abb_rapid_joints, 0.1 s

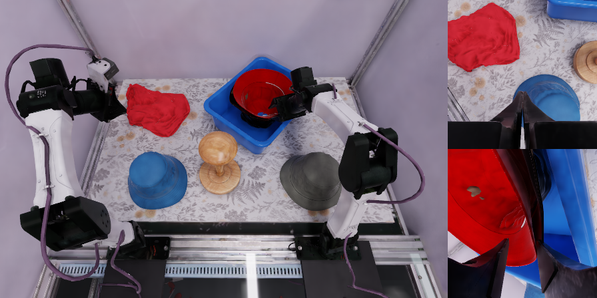R joints 12 109 89 -40 -4 84, 456 -158 146, 50 17 -85, -81 -27 -53, 35. L joints 19 83 94 -63 44 38, 339 321 313, 66 -48 -58, -58 -81 1, 0. Camera -123 12 859, 51 2 -86, 0 -100 -2
T_ROB_R: MoveAbsJ [12.0,109.0,89.3,-39.9,-4.3,83.6], vmax, fine, tool0;
T_ROB_R: g_MoveTo 34.7;
T_ROB_L: MoveAbsJ [19.2,82.7,94.3,-62.9,43.8,38.4], vmax, fine, tool0;
T_ROB_L: g_MoveTo 0.0;

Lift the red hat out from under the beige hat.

T_ROB_R: MoveAbsJ [12.2,109.7,90.7,-40.1,-4.0,84.1], vmax, fine, tool0;
T_ROB_R: g_MoveTo 35.1;
